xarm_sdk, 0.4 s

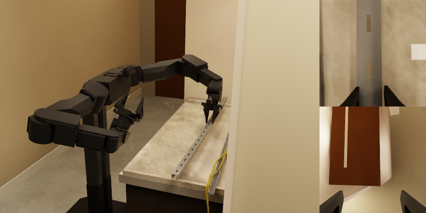R 382 -321 340, 22 54 82, -97 0 26, 64. L 601 120 91, -2 -46 -89, -100 1 1, 26. Base. Camera 944 -1593 805, -32 88 -34, 94 34 0
right.set_servo_cartesian([381.5, -321.0, 339.7, 17.7, 31.1, 99.7])
right.set_gripper_position(544)
left.set_servo_cartesian([601.5, 120.0, 91.2, 179.2, -27.3, -90.5])
left.set_gripper_position(224)
base.move(0.0, 0.0, 0.0)

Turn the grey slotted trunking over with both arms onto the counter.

right.set_servo_cartesian([381.8, -321.3, 339.8, 17.7, 31.2, 99.6])
right.set_gripper_position(554)
left.set_servo_cartesian([600.6, 119.2, 61.9, 179.6, -27.4, -90.8])
left.set_gripper_position(0)
